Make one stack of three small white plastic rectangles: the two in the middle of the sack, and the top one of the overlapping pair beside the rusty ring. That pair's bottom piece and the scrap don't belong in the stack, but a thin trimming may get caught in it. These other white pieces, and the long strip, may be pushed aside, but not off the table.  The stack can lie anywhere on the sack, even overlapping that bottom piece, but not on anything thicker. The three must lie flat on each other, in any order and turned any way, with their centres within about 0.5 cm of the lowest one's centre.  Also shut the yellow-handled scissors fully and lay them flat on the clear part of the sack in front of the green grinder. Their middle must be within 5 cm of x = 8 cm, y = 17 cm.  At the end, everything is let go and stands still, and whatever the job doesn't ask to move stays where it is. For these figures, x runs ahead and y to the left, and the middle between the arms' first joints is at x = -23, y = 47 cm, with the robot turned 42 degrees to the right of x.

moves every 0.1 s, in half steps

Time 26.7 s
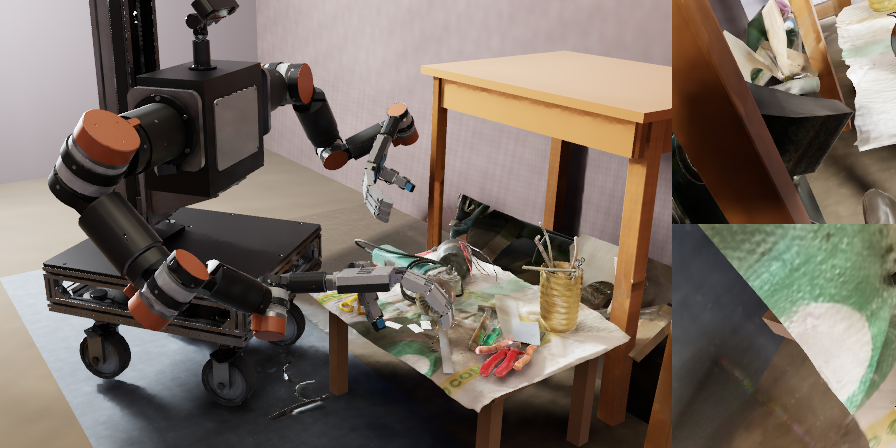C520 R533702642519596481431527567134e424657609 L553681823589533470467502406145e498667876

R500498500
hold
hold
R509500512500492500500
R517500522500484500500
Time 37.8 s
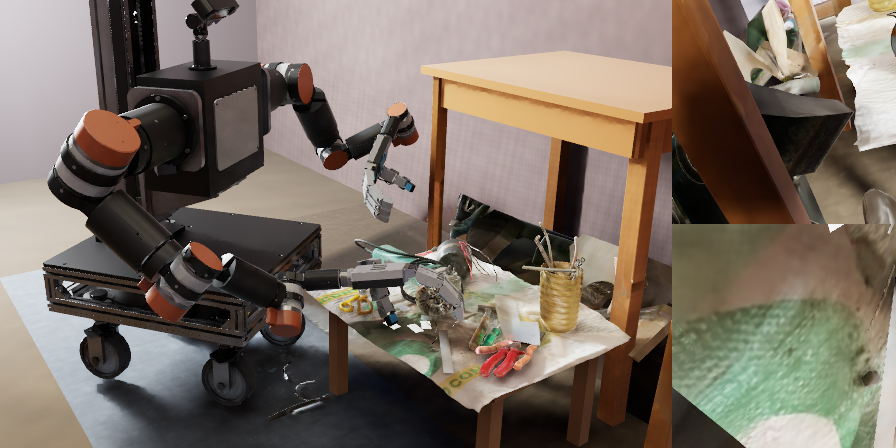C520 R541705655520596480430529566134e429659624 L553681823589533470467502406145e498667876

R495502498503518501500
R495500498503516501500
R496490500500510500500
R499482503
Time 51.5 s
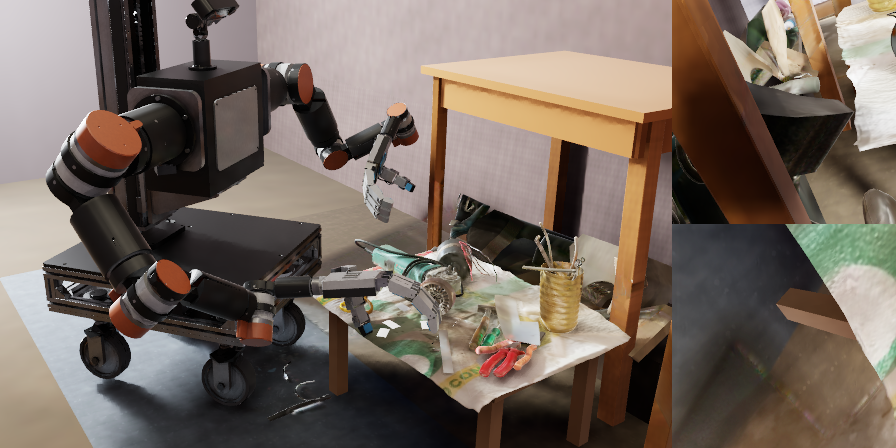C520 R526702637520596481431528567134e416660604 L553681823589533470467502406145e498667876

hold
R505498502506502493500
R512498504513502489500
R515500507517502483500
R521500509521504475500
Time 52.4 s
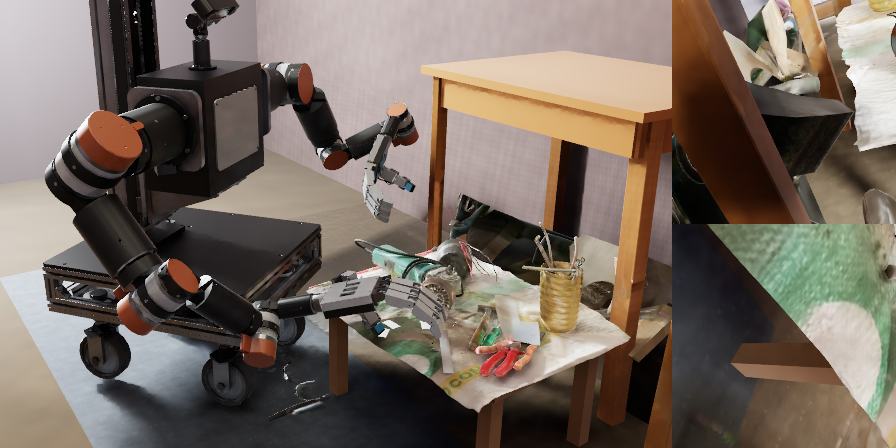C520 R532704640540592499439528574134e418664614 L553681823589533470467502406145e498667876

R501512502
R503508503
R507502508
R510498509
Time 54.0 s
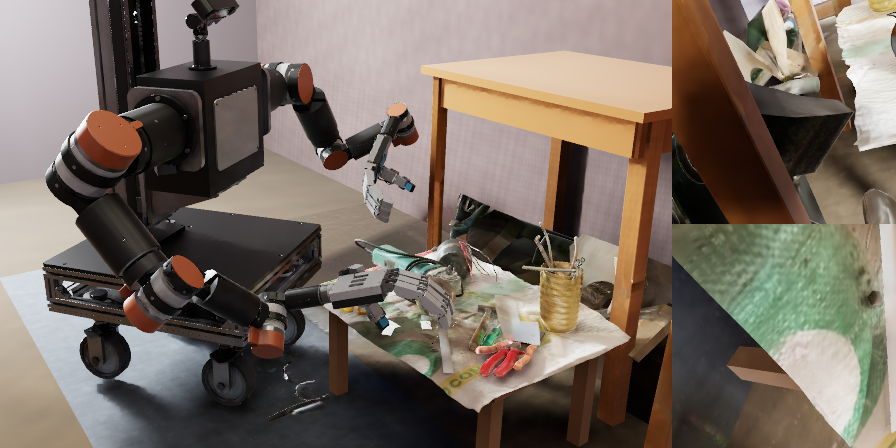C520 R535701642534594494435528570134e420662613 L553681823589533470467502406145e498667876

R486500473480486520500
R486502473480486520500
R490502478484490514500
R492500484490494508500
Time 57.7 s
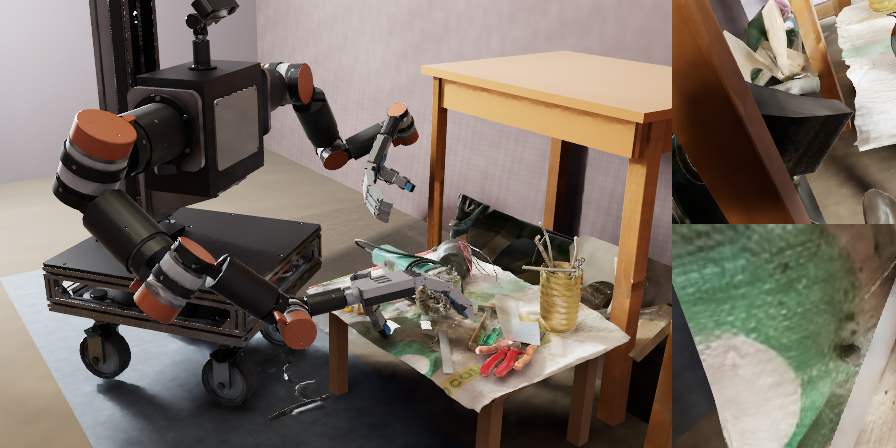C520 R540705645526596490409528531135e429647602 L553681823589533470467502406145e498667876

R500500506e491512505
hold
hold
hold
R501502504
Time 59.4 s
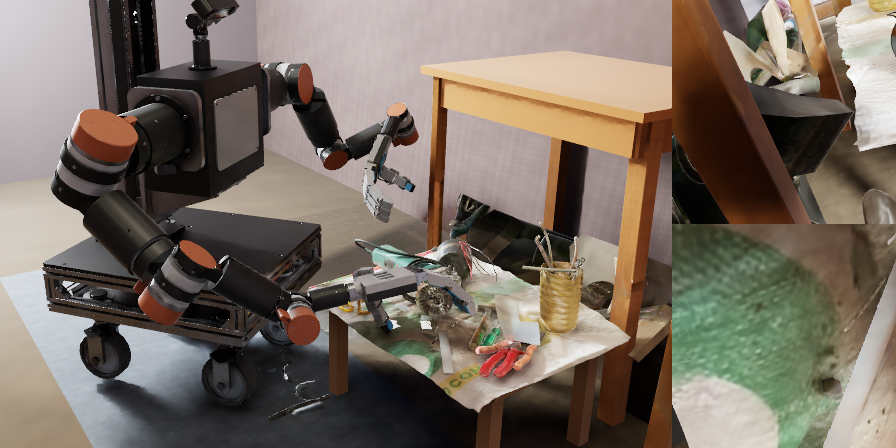C520 R542705650526596490409528531135e428651606 L553681823589533470467502406145e498667876

hold
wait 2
R501500504
R501500508
R498498501
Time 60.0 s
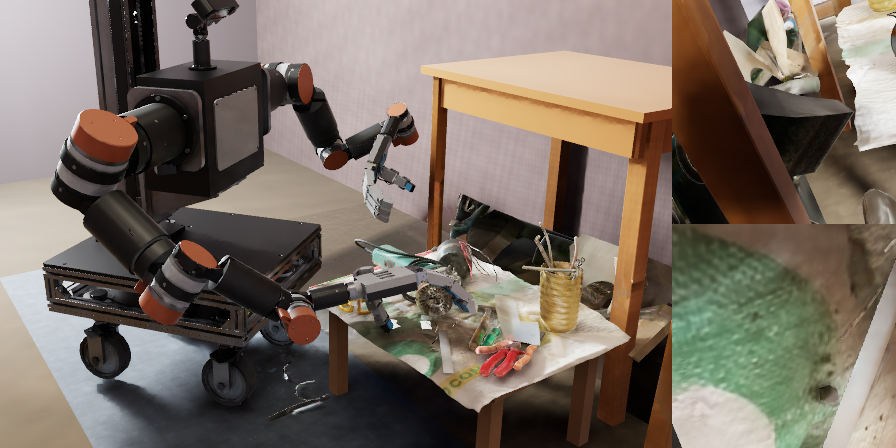C520 R542705651526596490409528531135e428651606 L553681823589533470467502406145e498667876

R497494492502502499500
R496488484
R492486479
R496490484
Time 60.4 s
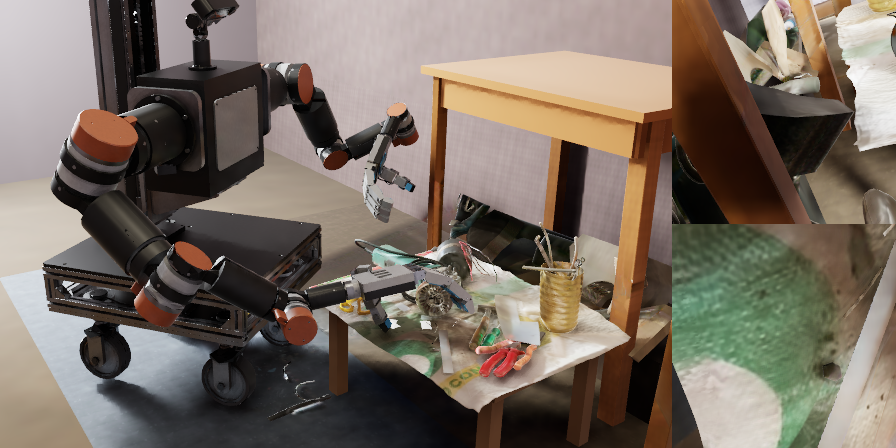C520 R541702648526596491409528532135e427650604 L553681823589533470467502406145e498667876

R500498496
hold
hold
R521498505500508500500
R544496509500516500500
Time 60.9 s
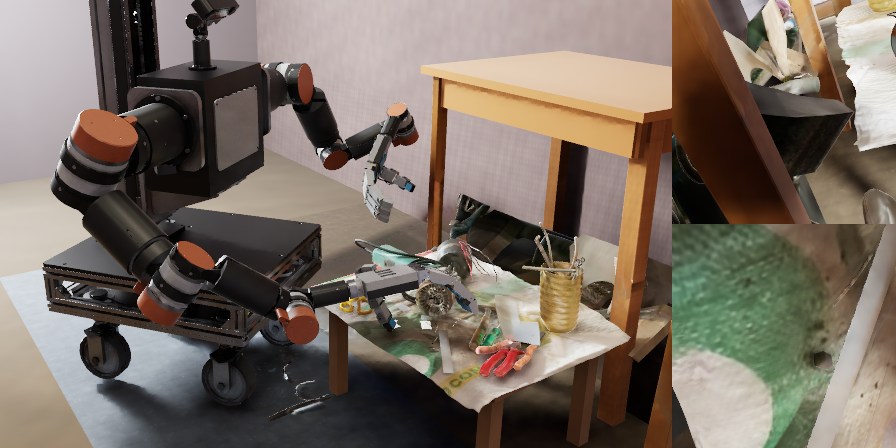C520 R544702648526596489411528536135e429651609 L553681823589533470467502406145e498667876

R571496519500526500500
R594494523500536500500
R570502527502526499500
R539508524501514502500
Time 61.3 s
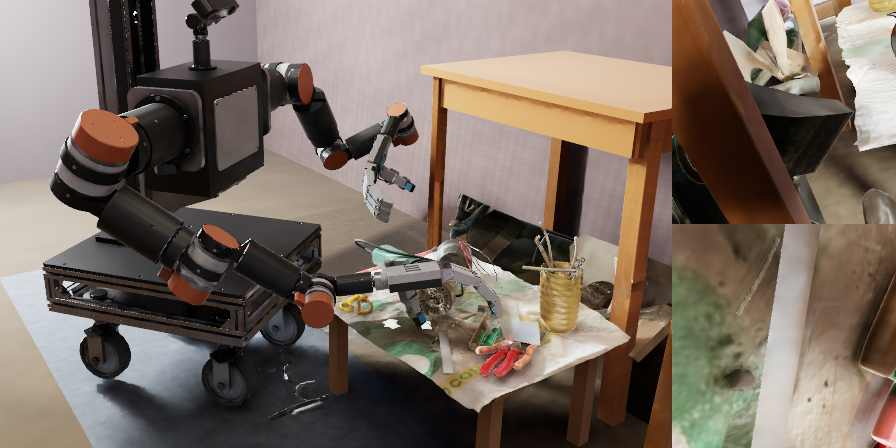C520 R560703651522597486421526555135e437652634 L553681823589533470467502406145e498667876

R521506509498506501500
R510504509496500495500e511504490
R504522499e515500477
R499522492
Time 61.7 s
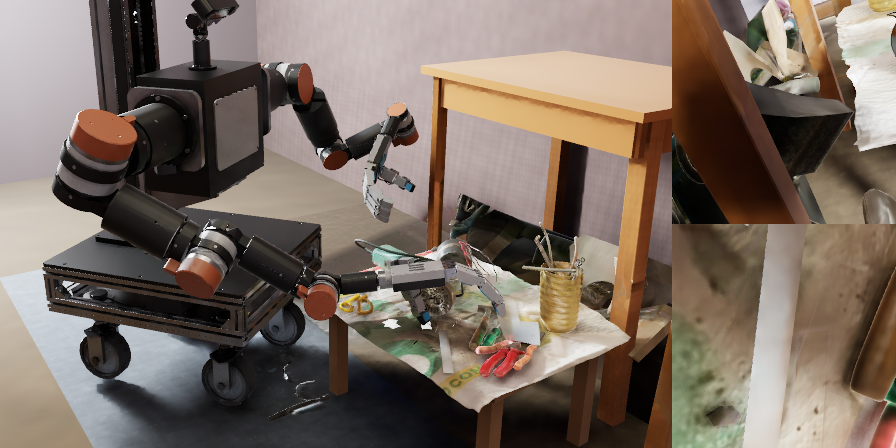C520 R562704654523596486422527556135e438652641 L553681823589533470467502406145e498667876

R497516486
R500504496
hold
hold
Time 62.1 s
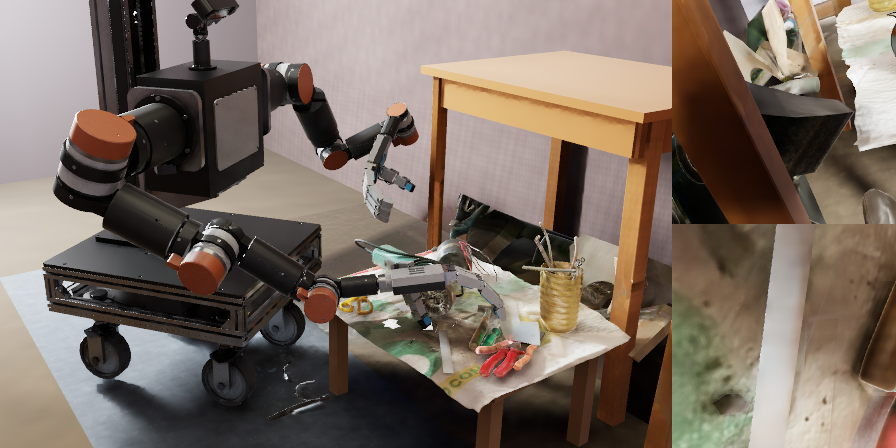C520 R562705652523596485422527556134e439653640 L553681823589533470467502406145e498667876

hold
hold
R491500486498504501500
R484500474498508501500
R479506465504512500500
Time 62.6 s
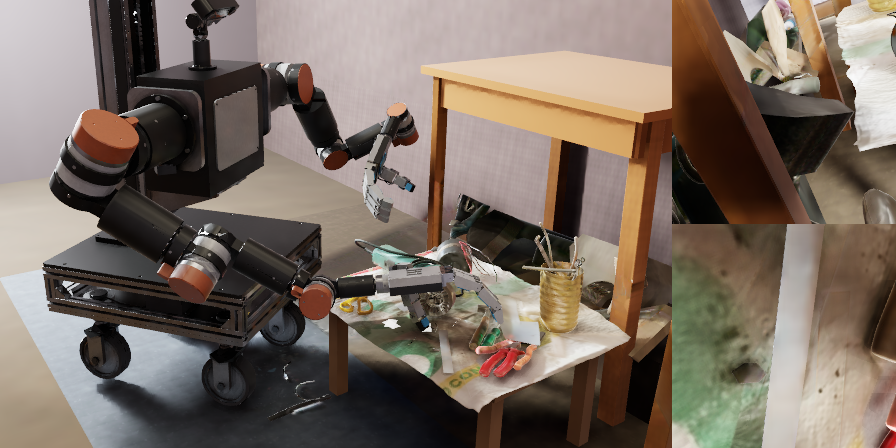C520 R560705649522596484424527559134e434657644 L553681823589533470467502406145e498667876

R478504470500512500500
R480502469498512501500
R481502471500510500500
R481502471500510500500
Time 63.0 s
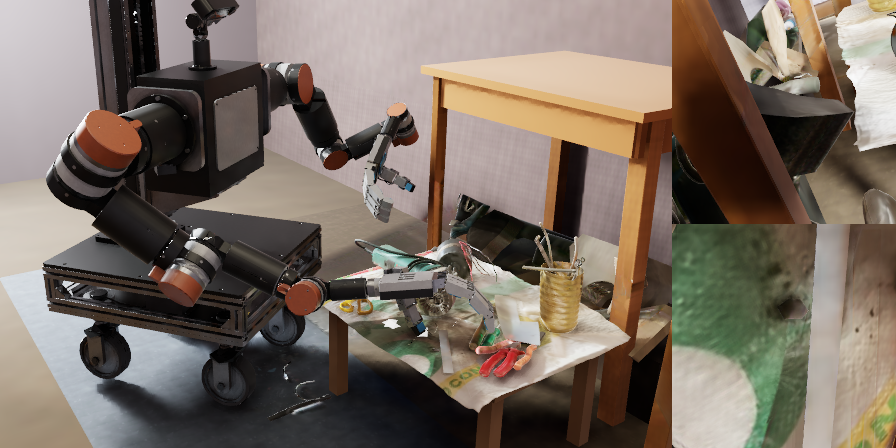C520 R555705642521596482429528565133e428662651 L553681823589533470467502406145e498667876

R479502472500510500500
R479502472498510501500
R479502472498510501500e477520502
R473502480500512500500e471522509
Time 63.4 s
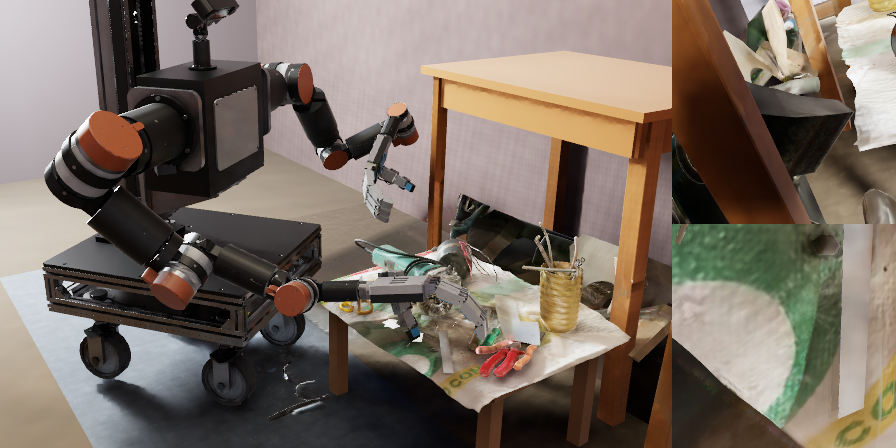C520 R551705635519596480435528571133e423665654 L553681823589533470467502406145e498667876

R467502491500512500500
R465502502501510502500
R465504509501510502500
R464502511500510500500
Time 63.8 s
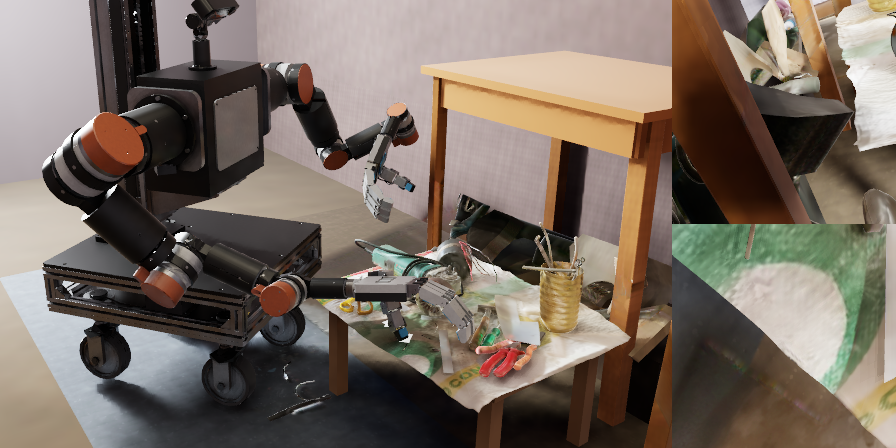C520 R543705635517596478441528576133e416667661 L553681823589533470467502406145e498667876

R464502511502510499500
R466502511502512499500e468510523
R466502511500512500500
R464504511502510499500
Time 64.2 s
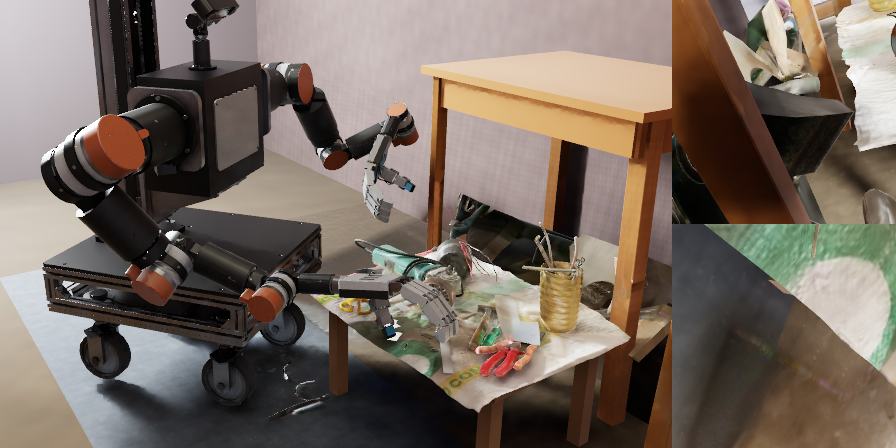C520 R535705637515596476449528581133e409669667 L553681823589533470467502406145e498667876

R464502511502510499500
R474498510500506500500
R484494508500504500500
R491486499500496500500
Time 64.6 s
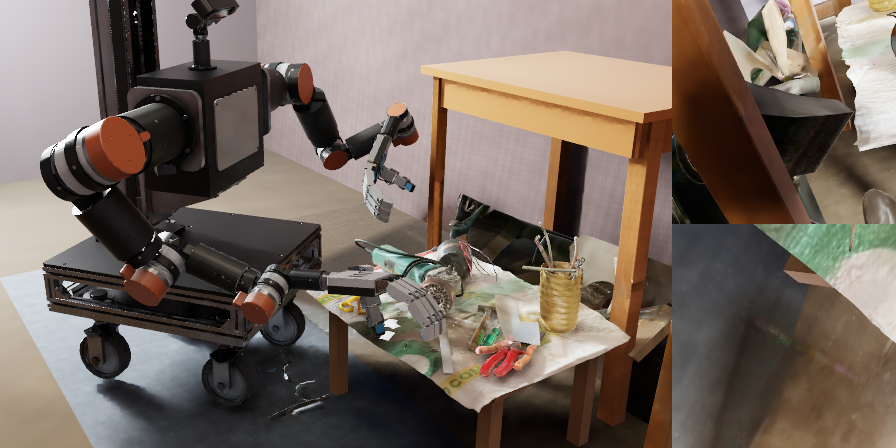C520 R530704639514596476452528583134e404671667 L553681823589533470467502406145e498667876

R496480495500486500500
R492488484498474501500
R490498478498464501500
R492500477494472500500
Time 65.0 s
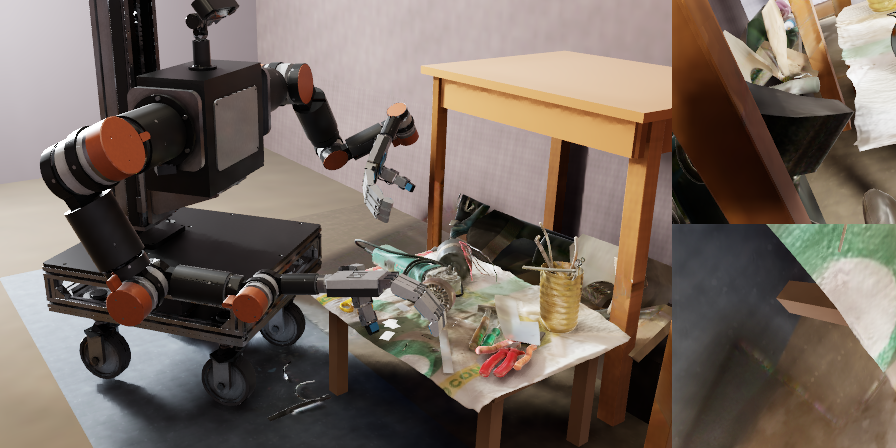C520 R529702636519596481436527572135e398679649 L553681823589533470467502406145e498667876

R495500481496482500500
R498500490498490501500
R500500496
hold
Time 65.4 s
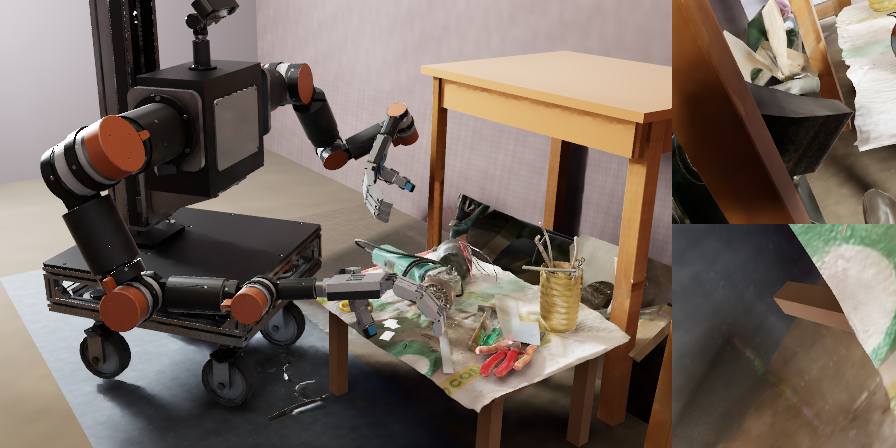C520 R528702635519596481431527567135e397680640 L553681823589533470467502406145e498667876

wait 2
R519496512500506500500
R536494523500512500500
R538504528502512499500
R536514527504512499500
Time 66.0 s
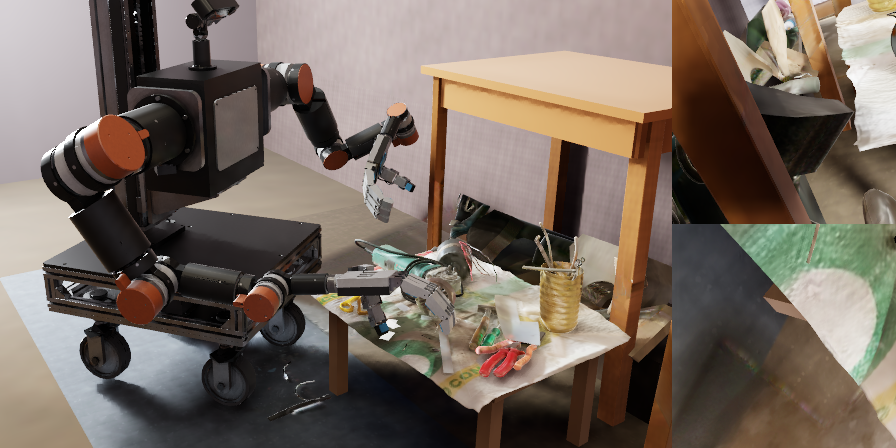C520 R535703638518596478437528572135e404677651 L553681823589533470467502406145e498667876

R519514516504506499500
R503514508
R500510500
hold
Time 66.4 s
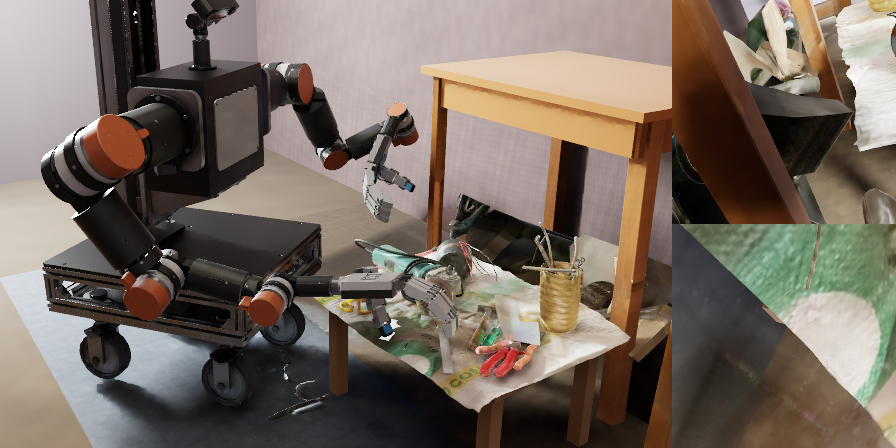C520 R537705640518596479438528574134e406675654 L553681823589533470467502406145e498667876

hold
hold
hold
hold
hold
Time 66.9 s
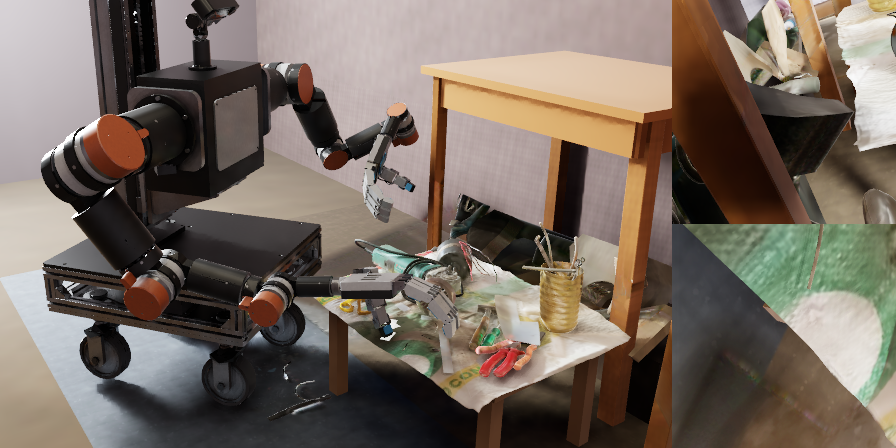C520 R537705640518596479438528574134e406675654 L553681823589533470467502406145e498667876

hold
R500506500
R499504498
R500500500
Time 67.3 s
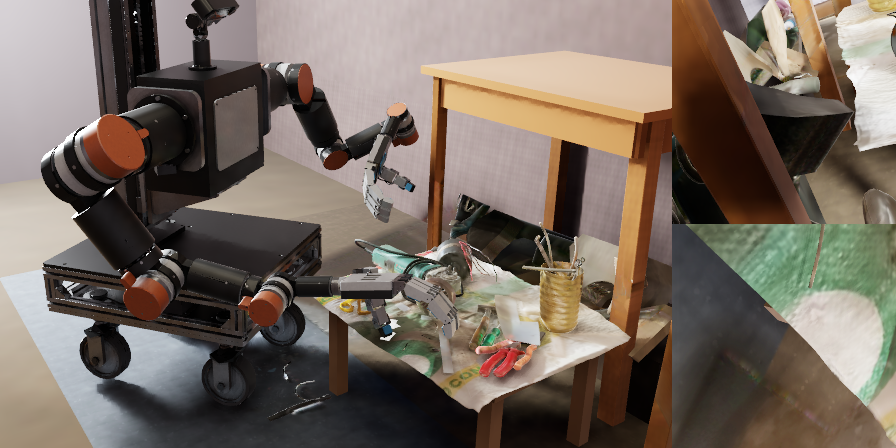C520 R537705640518596479438528574134e406676654 L553681823589533470467502406145e498667876

R497500510500494500500
R494500517500490500500
R492502518498488501500
R493500522498488501500
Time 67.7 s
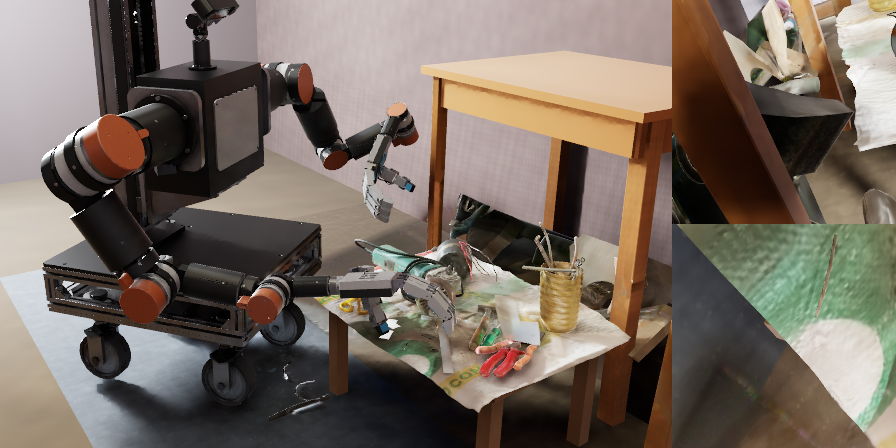C520 R535705644519596481432527568134e404677650 L553681823589533470467502406145e498667876

R494500517498490501500
R493500515500490500500
R496486508
R497474499
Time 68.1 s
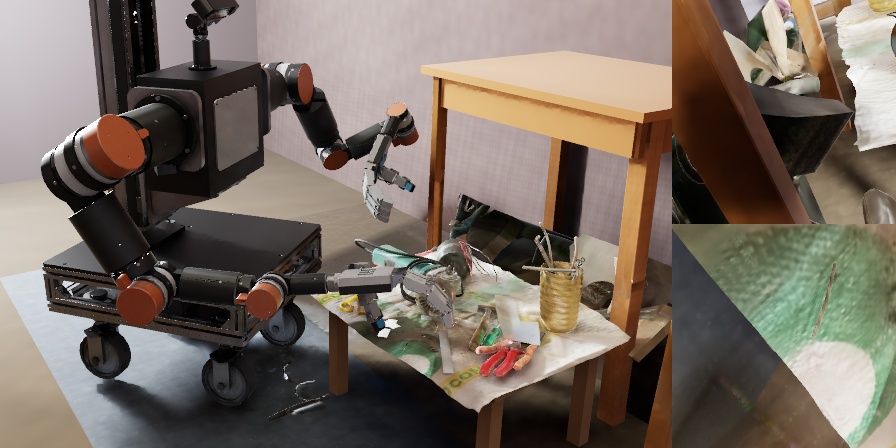C520 R534703646520596482429527565134e402679645 L553681823589533470467502406145e498667876

R480484475
R464498454
R469502456
R477502468
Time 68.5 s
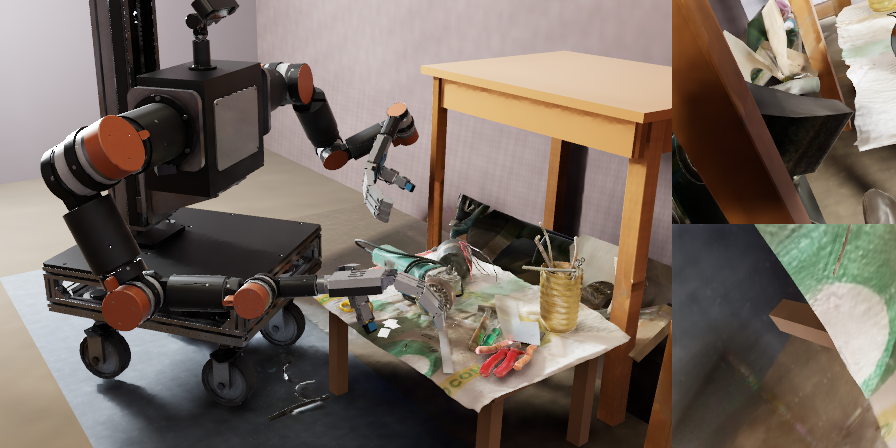C520 R528702638520596482429527565134e397681639 L553681823589533470467502406145e498667876

R487500483
R497500497
hold
hold
R505500502506502493500
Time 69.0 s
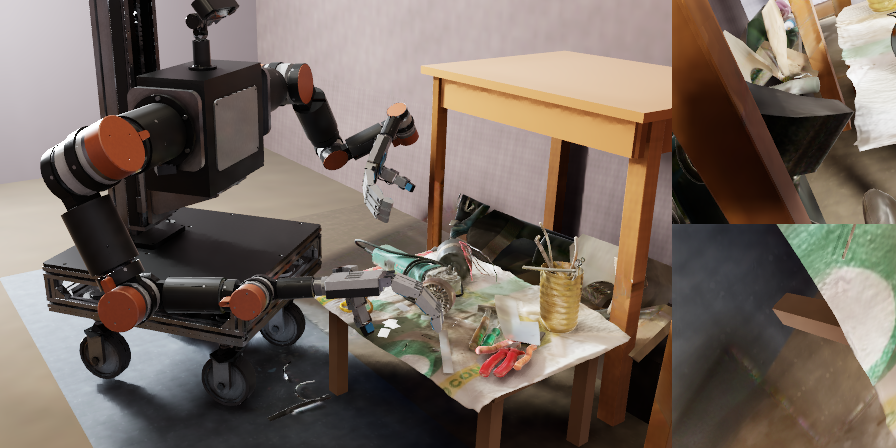C520 R528701637522596482429528565134e396681638 L553681823589533470467502406145e498667876

R508500505512504487500
R514502508521506482500
R519500510525508476500
R514508508518506480500
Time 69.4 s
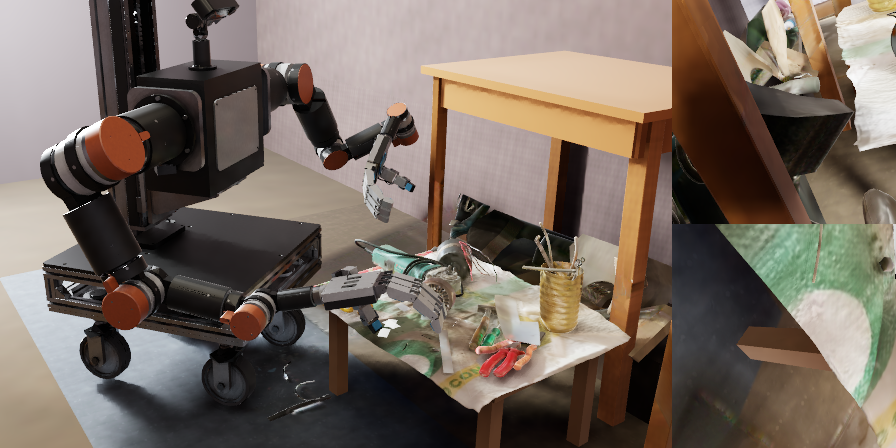C520 R531701639536593495437528572133e397680644 L553681823589533470467502406145e498667876

R509518507515504488500
R505518502509502495500
R501516502
R503510503
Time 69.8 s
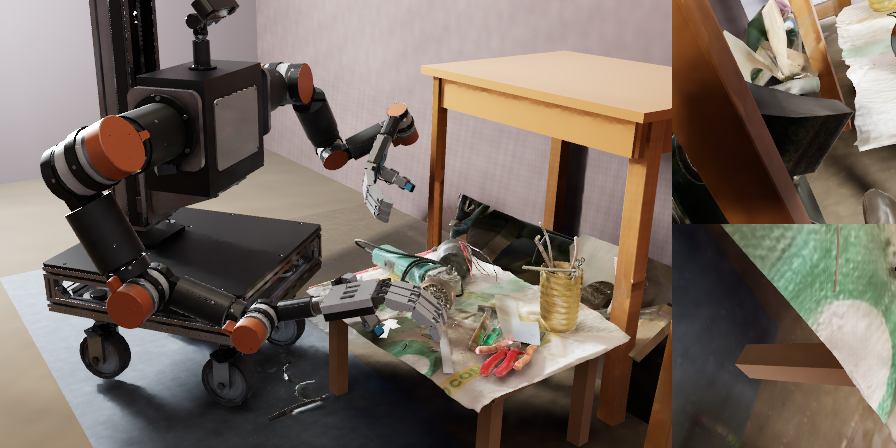C520 R532705640539592499439527575133e400679646 L553681823589533470467502406145e498667876

R507504506
R510498509
R512496510
R512496510
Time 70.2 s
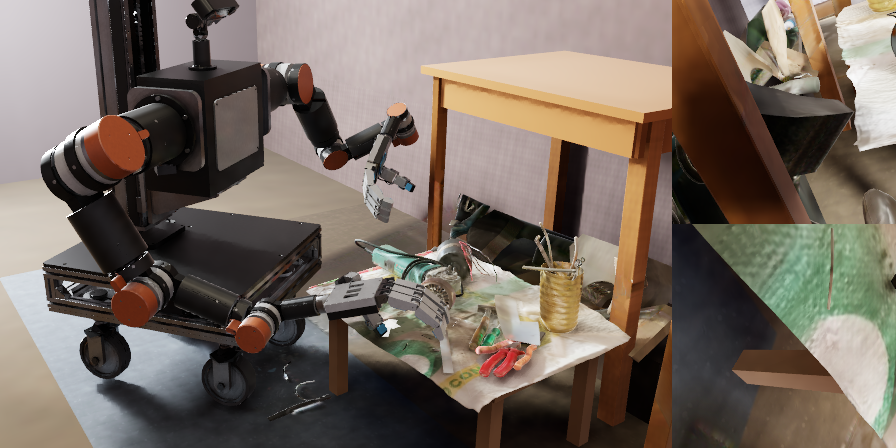C520 R534705641540592499439527575133e402679647 L553681823589533470467502406145e498667876

R512494510
R510496509
R509498507
R506496504
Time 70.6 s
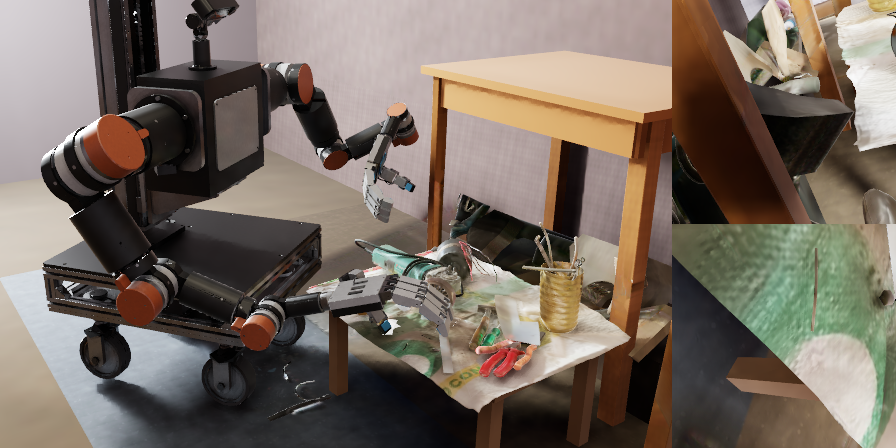C520 R536704643540592499439527575132e404678648 L553681823589533470467502406145e498667876

R501494502
R500490500
R500486500
R495490493490496508500
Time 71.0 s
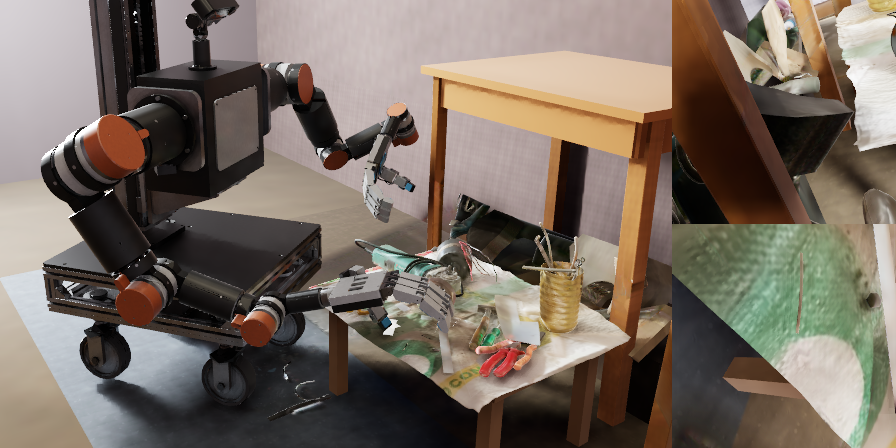C520 R536702643538592498438527574133e403678647 L553681823589533470467502406145e498667876

R490496485482490515500
R485498478479486518500e484512429
R484502474476486522500e489508412
R488502479480488516500
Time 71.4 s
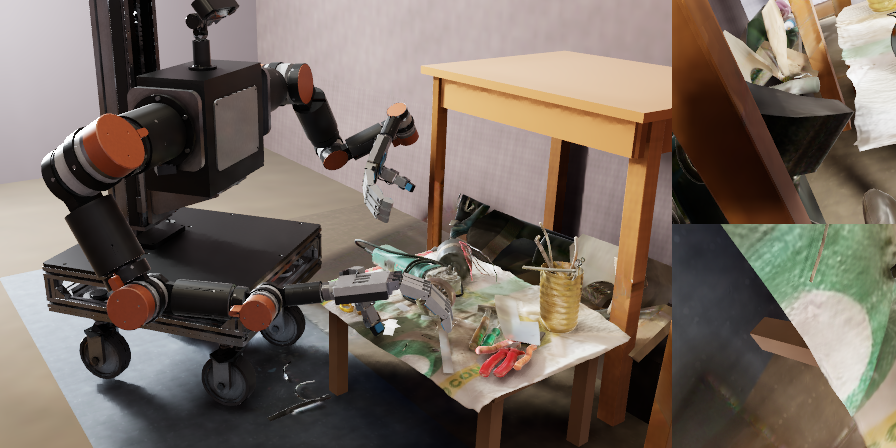C520 R533702638525596487427527563134e400680634 L553681823589533470467502406145e498667876

R493500486487492511500
R497500492493496505500
hold
hold
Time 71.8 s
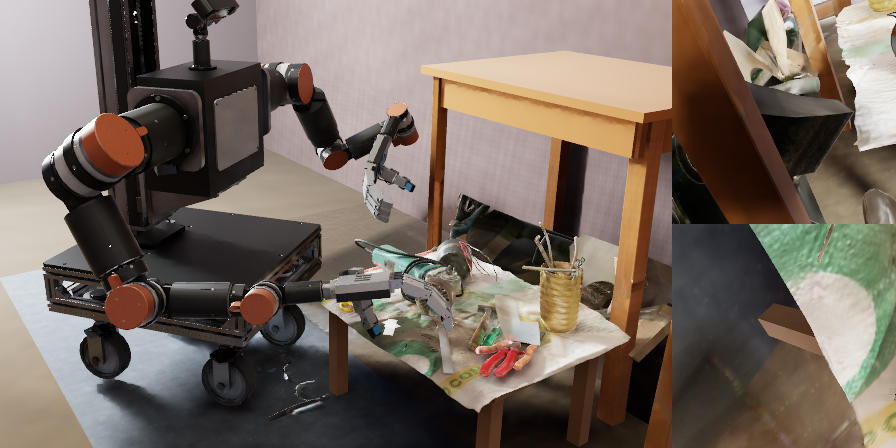C520 R532702637522596483425528560134e401679627 L553681823589533470467502406145e498667876

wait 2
R508500504500492500500
R514500508500482500500
R522498507498474501500
R528498511496466501500
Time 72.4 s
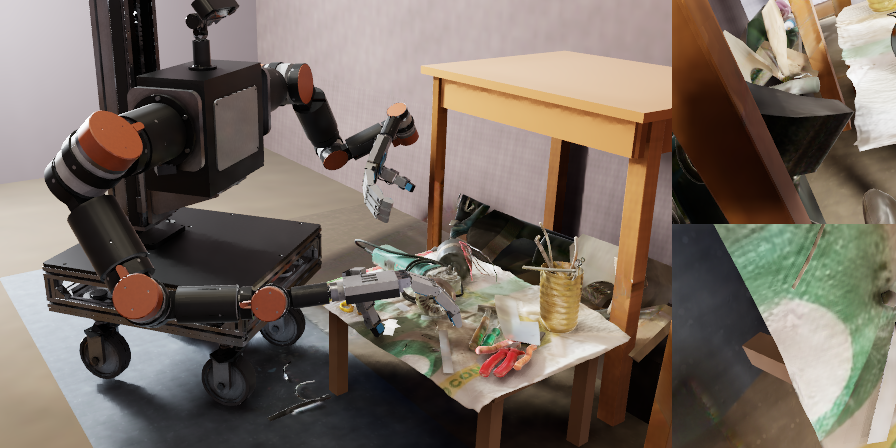C520 R535702640524596489415526546135e406674614 L553681823589533470467502406145e498667876

R528498507496466500500
R527498505495468498500
R520504503496478500500
R513510500497490499500
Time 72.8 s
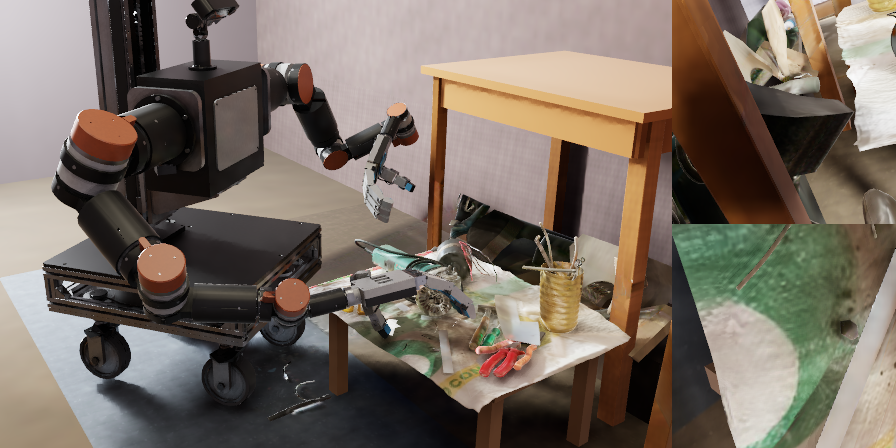C520 R540703642526596492408528528135e416665602 L553681823589533470467502406145e498667876

R505512502
R501512504
R501506508
R502502510
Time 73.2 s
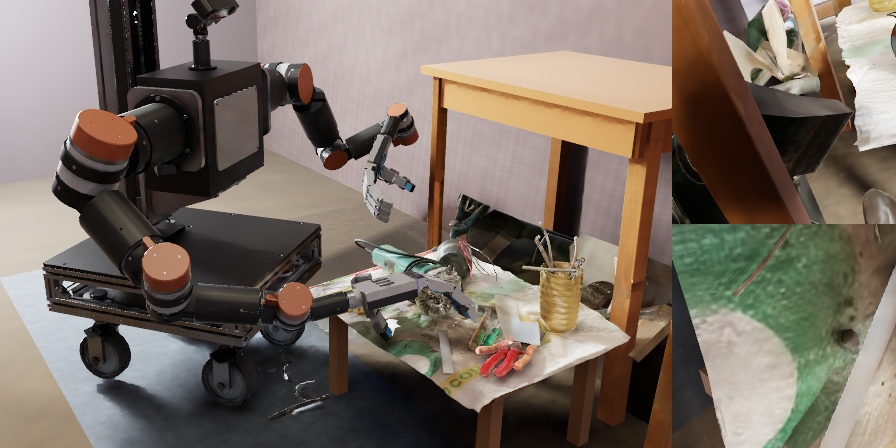C520 R541705643527596492408528527135e418665604 L553681823589533470467502406145e498667876

R502500510
R501500508e497510514
R501500508e495510517
R502500510
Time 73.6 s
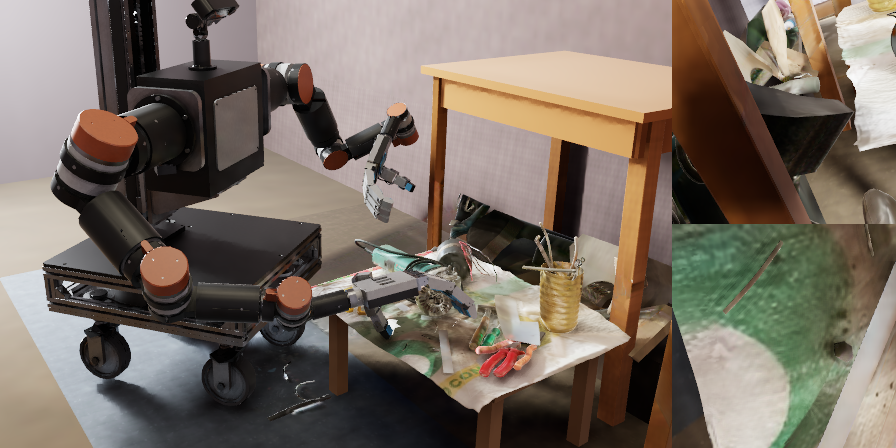C520 R541705645527596492408528527135e417666606 L553681823589533470467502406145e498667876

R502500510
R501500508
R501502508
R501502508
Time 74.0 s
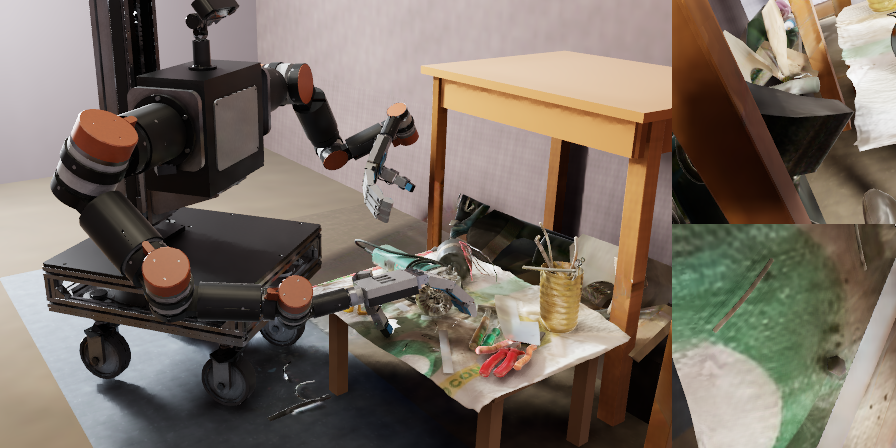C520 R542705647527596492408528527135e418667607 L553681823589533470467502406145e498667876

R501500508
R502500510
R500500504
R499500498
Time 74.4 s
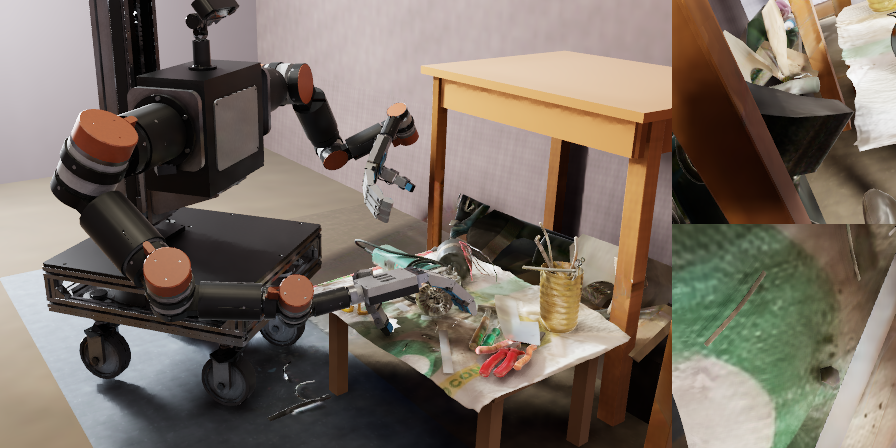C520 R542704648527596492408528527135e418667608 L553681823589533470467502406145e498667876

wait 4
R501502502
R500502504
R500498506
R501498508
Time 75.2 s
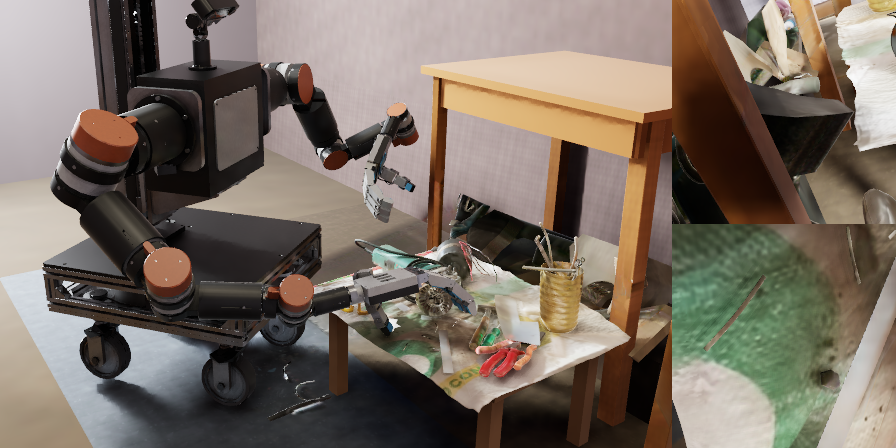C520 R542704649527596492408528527135e418667608 L553681823589533470467502406145e498667876

R501498504
hold
hold
hold
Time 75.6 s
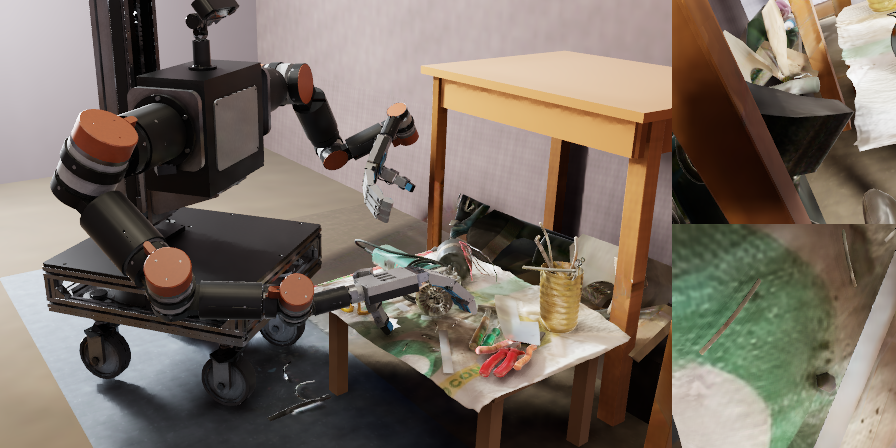C520 R542704649527596492408528527135e418667608 L553681823589533470467502406145e498667876

hold
hold
R501500504
R503498508
R503498508
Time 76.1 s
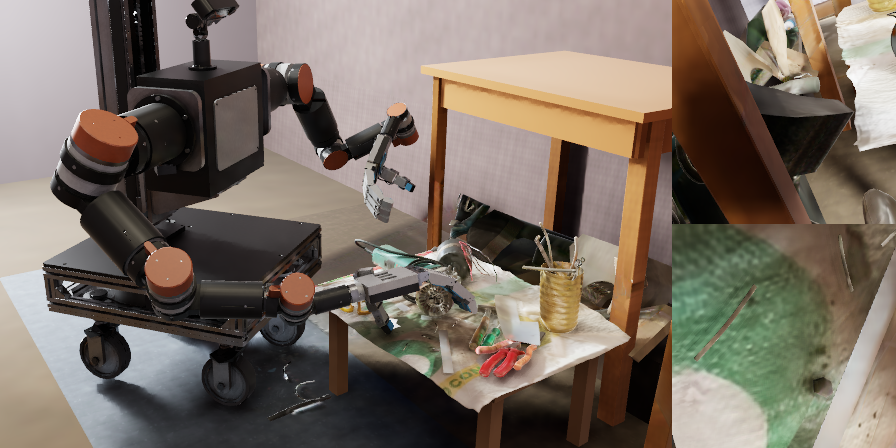C520 R542704650527596492408528527135e419667609 L553681823589533470467502406145e498667876

R501500508
R502500510
R503500509
R501498502
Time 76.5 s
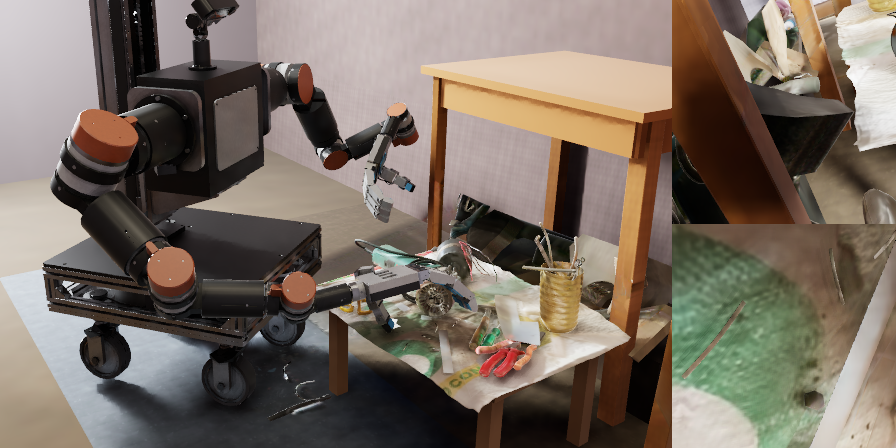C520 R543704652527596492408528527135e419667610 L553681823589533470467502406145e498667876

R498496494
R496492482
R493486475
R496490484
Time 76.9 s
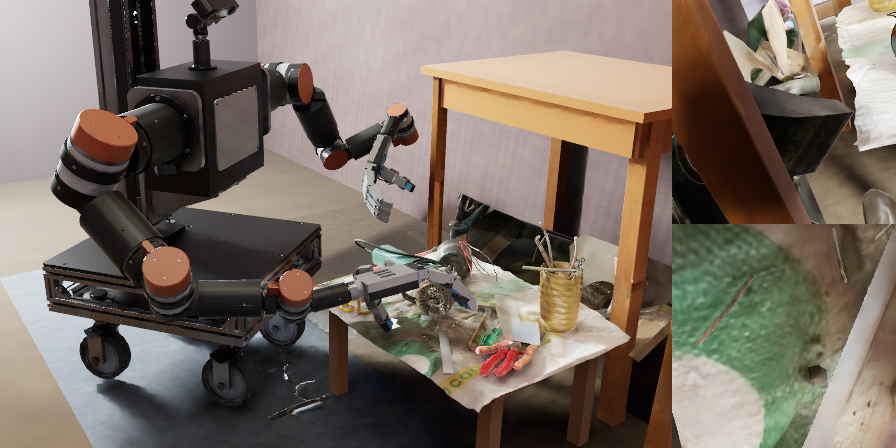C520 R542702648527596492408528527135e418666607 L553681823589533470467502406145e498667876

R500498496
hold
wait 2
R496484500
R493468498
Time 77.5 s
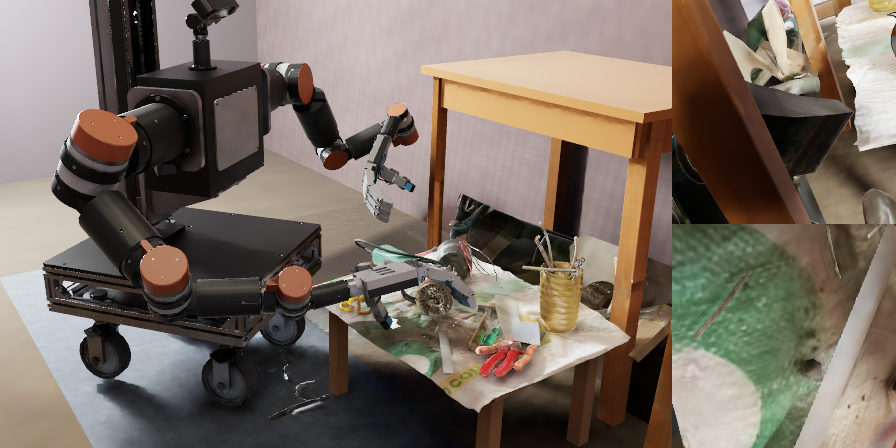C520 R541699648527596492408528527134e418664604 L553681823589533470467502406145e498667876

R484448504501500508500
R474434512503500514500
R462434525505502519500
R452438537509504529500
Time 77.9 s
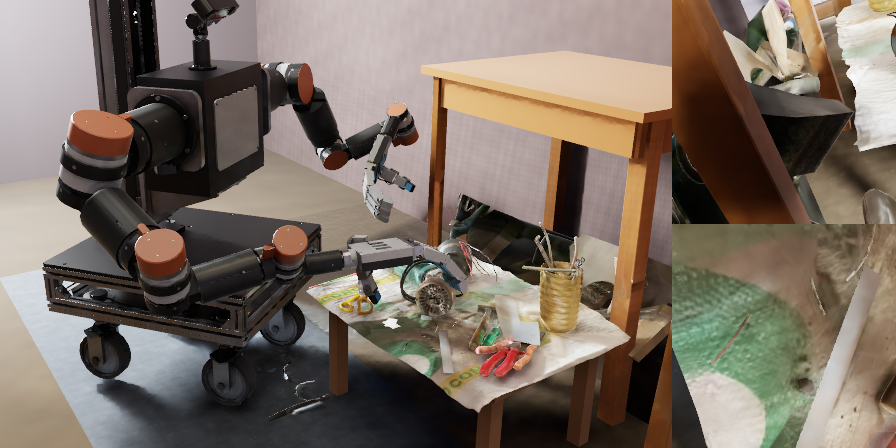C520 R534686653512599497405512530135e420655593 L553681823589533470467502406145e498667876

R454440536509502529500
R459444532507502525500
R471460526507502519500
R482474520506500511500
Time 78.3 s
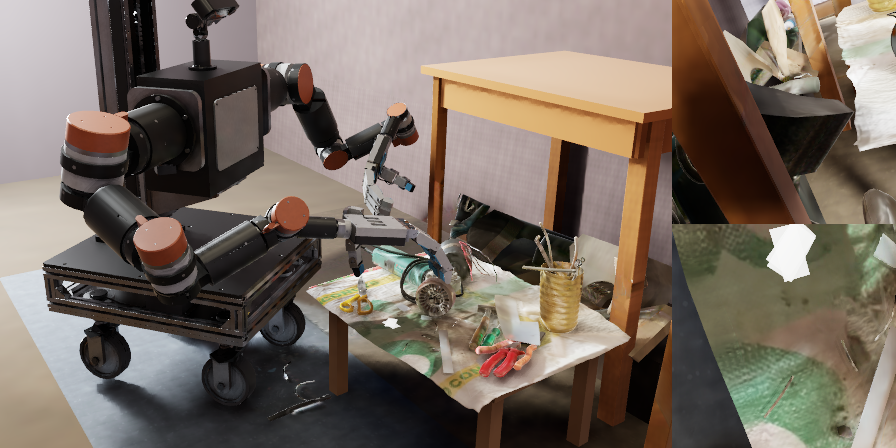C520 R526677659495600502405494532135e424650591 L553681823589533470467502406145e498667876

R491488510
Re498508507
Re498508507
hold
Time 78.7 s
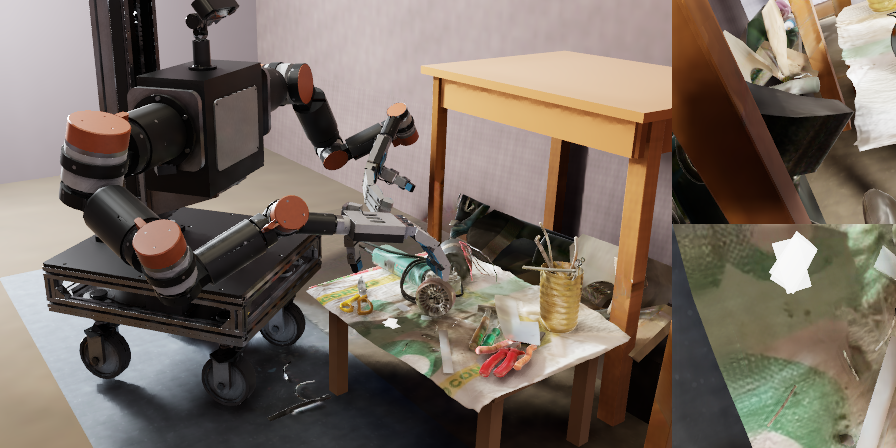C520 R525676660494600503405493531135e424650592 L553681823589533470467502406145e498667876

hold
hold
hold
hold
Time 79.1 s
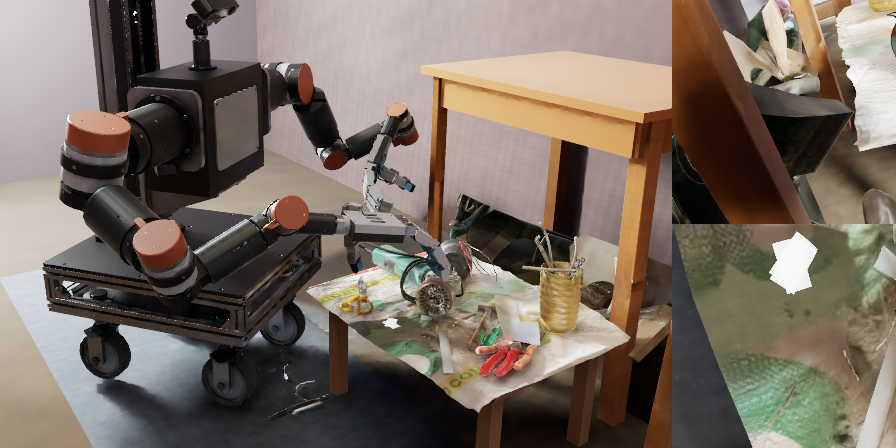C520 R525676660494600503405493531135e424650592 L553681823589533470467502406145e498667876

hold
hold
hold
hold
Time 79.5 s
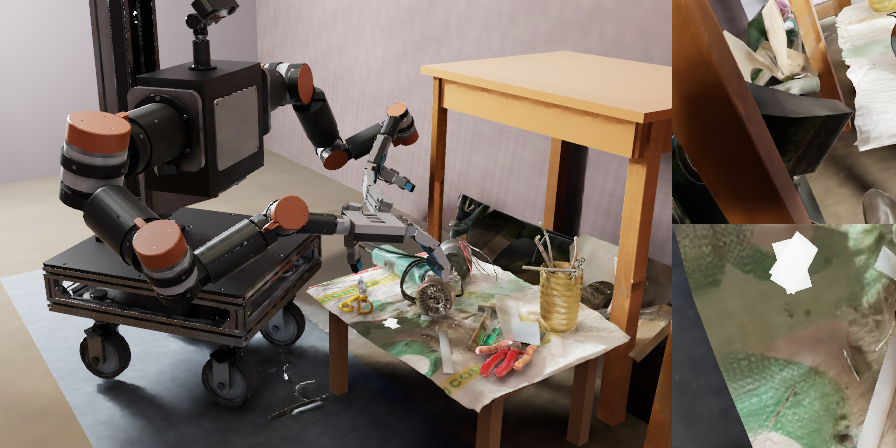C520 R525676660494600503405493531135e424651592 L553681823589533470467502406145e498667876

hold
hold
hold
hold
